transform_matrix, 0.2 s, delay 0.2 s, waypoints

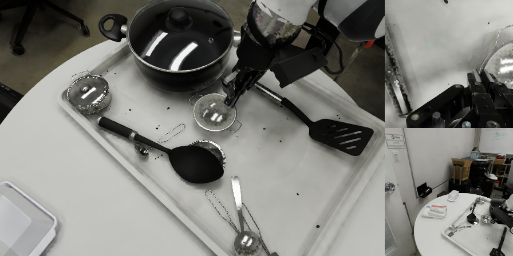R 534 -18 44, 36 -2 -93, 93 -6 36, 8. Camera 809 165 536, -30 -34 -89, -74 67 -1
matrix: 0.066 0.932 0.356 0.534 0.998 -0.063 -0.020 -0.018 0.004 0.356 -0.934 0.044; gripper: 0.008

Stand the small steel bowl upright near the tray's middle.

matrix: 0.063 0.933 0.355 0.533 0.998 -0.060 -0.019 -0.018 0.003 0.355 -0.935 0.046; gripper: 0.028
